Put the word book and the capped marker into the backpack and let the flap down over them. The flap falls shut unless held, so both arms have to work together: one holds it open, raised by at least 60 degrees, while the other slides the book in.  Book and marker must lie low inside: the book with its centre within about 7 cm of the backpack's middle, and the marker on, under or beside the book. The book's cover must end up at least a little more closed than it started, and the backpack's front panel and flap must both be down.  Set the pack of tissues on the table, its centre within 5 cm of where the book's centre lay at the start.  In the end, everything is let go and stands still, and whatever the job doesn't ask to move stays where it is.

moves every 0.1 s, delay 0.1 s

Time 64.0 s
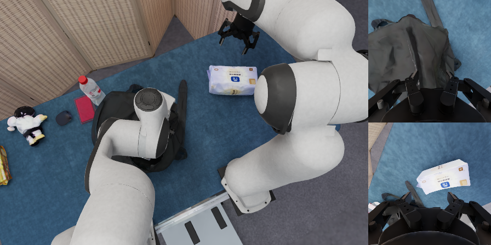C573 R545704387481594473593509465085e557595294 L475722307497600502590504456060e462592210

R517531528496474505500 L522520494498498497500
R515542524496476504500 L521513493498498497500
R511541519496482503500 L517507494498499498500
R507545512497488502500 L512492496
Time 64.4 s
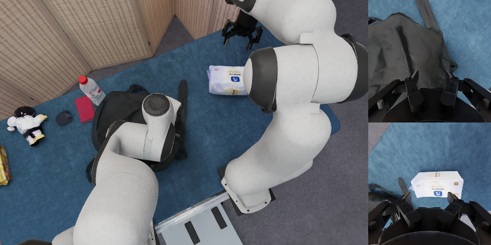C573 R550710391485593466599512489085e554599304 L479727305498600501590502456060e462592214

R503546508498492502500 L508479498
R501535509500495502500 L504467500
R500524511501497501500 L502460499499498497500
R500515512 L501460498499499497500
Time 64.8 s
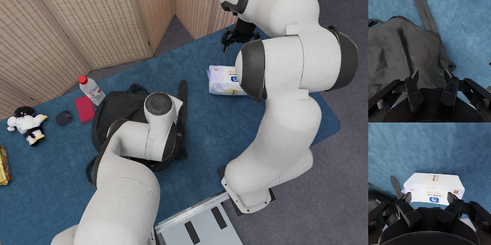C573 R551721391486591461599513496085e552603311 L480723306498600501590503457060e462592211

R500509512 L501464496498500497500
R500507513503499501500 L502473494498501497500
R500507513503499501500 L502478494497502497500
R501507511 L502482494497502496500
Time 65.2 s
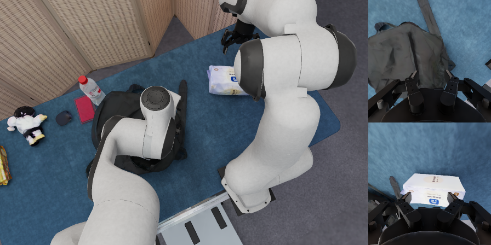C573 R551722391486591462599514497085e551603312 L479714307497600503591504459060e463594203

R501507507 L502484495496502496500
R500505505 L503485495496502496500
R500503502 L503485495496502496500e503503490
L503485495496502496500
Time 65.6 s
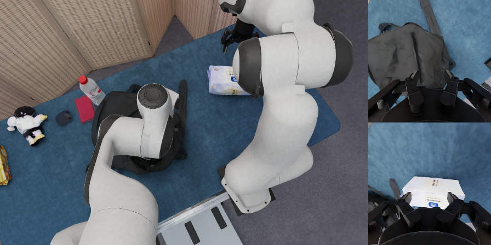C573 R551724394486592463599514498085e551604314 L477711307496600503591504459060e464594200

L502485496497502496500
R500498499 L502488496497502496500
R500498499 L503491496497502496500
R500498499 L504493496496502496500
